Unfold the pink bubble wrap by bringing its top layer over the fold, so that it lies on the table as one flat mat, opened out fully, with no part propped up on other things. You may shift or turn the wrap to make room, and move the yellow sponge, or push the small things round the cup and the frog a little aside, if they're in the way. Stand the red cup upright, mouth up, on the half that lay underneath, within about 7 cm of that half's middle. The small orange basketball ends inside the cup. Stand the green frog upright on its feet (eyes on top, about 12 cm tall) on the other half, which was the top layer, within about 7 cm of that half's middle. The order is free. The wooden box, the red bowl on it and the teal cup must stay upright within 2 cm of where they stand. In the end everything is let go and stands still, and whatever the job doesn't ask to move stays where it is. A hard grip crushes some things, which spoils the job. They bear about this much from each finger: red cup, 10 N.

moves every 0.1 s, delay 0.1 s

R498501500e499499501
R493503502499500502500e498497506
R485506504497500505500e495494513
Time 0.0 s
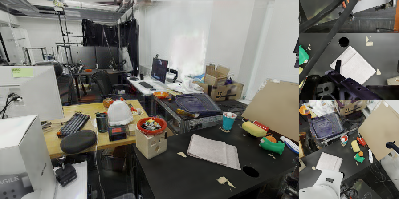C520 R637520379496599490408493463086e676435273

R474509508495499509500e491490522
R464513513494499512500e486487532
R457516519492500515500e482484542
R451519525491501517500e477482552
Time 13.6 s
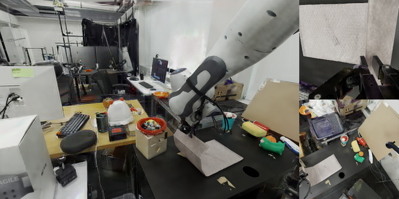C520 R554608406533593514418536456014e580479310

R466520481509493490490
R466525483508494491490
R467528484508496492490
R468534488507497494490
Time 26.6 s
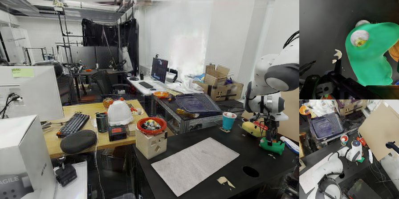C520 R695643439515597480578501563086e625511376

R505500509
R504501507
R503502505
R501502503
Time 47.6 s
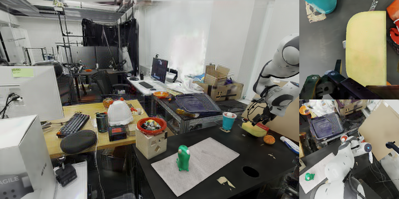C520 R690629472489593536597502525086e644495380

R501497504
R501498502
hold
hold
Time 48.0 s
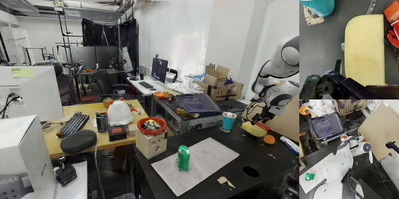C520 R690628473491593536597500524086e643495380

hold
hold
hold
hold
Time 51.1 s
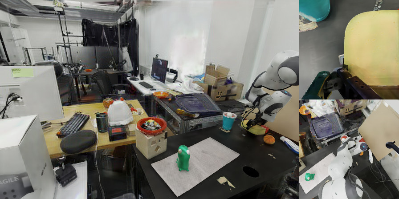C520 R688641481491592537597500523067e645510381

R498495495
R498498496
R499500498
hold
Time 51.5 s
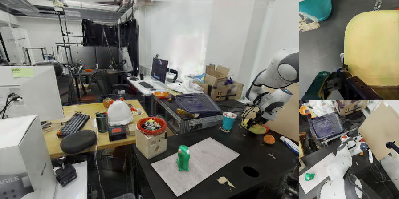C520 R688640480492593537597500523067e644508381

hold
R501501501
R501501501
R501502501
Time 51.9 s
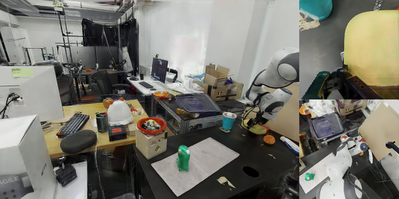C520 R688640479491593536597500523067e644508381

R500502501
R500502502
R500502502
R500502502
R489501494
R477501487
R467501481
R464498478
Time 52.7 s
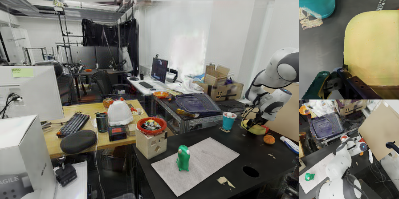C520 R683641477491593535597501525067e641507381

R468494480
R475495483
R481496485
R487498488502502500490
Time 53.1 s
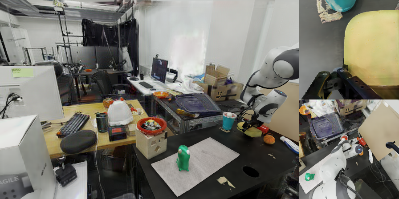C520 R675642473491593534597500525067e637505380

R490498490502502500490
R492499492502502500490
R493500494503502500490
R493500495503502500490
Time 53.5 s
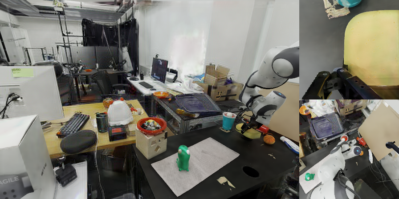C520 R673644471491593534597501525067e635505380

R492502494502502500490
R492503494
R492503494
R493502494
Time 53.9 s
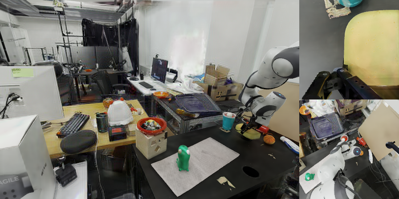C520 R672644471491593535597500525067e635505379

R493502495
R494502495
R494502495
R494501495
R494501495
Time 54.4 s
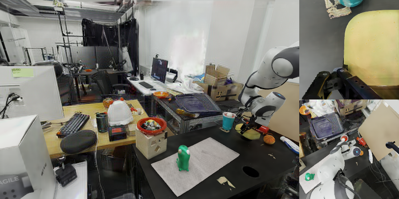C520 R672644470492593536597500524067e635505379

R495501495
R497501496
R498501497
hold
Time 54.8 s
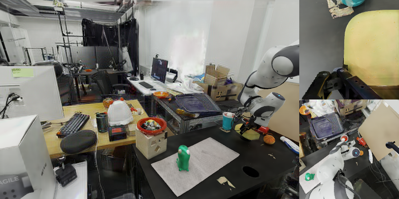C520 R670644469492593536597500523067e635504379

hold
R502501500
R502501501
R502501501
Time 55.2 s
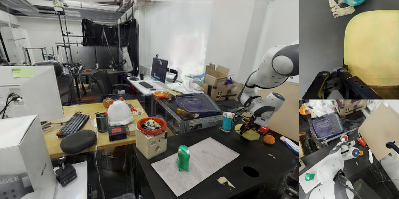C520 R670644469491593536597500523067e635504379

R502500501
R502500501
R502500501
R502500501
R502500501500500500520
R502500501500500500520
R502501501500500500520
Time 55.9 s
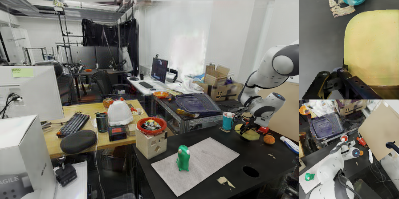C520 R670645469491593536597501523074e635504379

R502500502500500500512
R502486498
R502473494
R506460491501499499500
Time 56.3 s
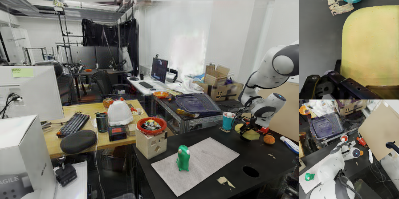C520 R671644468491593536597500523086e636502379

R509450489
R519454497504498498500
R527462505506497497500
R533474512507496496500
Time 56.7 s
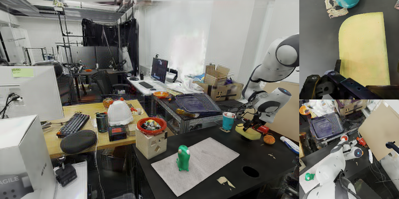C520 R676634468493592539597497525086e637495379

R538484518507496496500
R540489523508495496500
R540491529509495496500
R541493534509495495500
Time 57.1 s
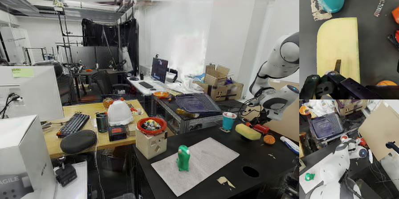C520 R689629472494589545595491529086e643494380

R541497536509495495500
R541502537509495495500
R540506537509495495500
R537510536508496495494
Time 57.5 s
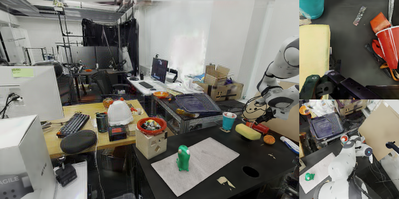C520 R700628479495586551594486532086e649498381

R532512533507496495494
R526512531506497495500
R515509525505497496500
R511508523504497497500
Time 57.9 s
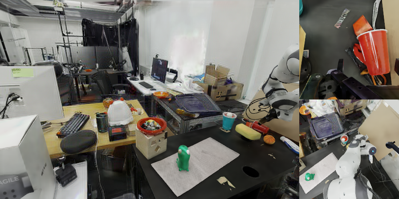C520 R709631484497584555592481534080e654505382

R509506521504498498500
R509505520504498498500
R509505518504498498500
R508505517503498498500
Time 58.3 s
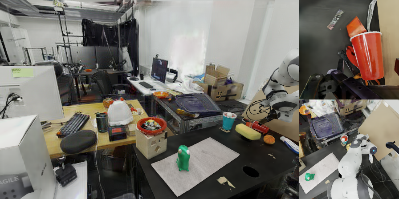C520 R712632487498582557591479535080e657510382

R507504516503498498500
R506504516503498498500
R505504515503498498500
R503503513
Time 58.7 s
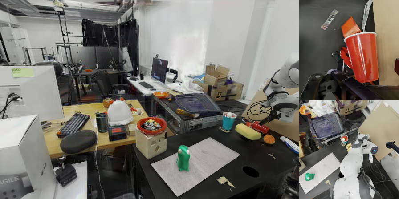C520 R715634489498581558591477535080e659513382

R501502511
R499502510
R498501510
R498500509
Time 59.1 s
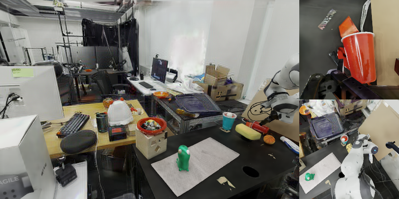C520 R716634490498581558591477535080e660515382

R498500509
R498501507
R497501504
R497502502
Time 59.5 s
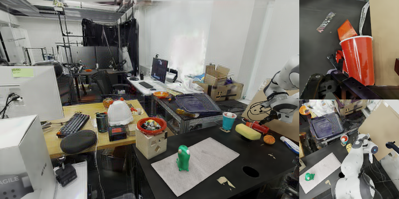C520 R716634492498580560590476536080e659516382

R498501500
hold
hold
R501498499
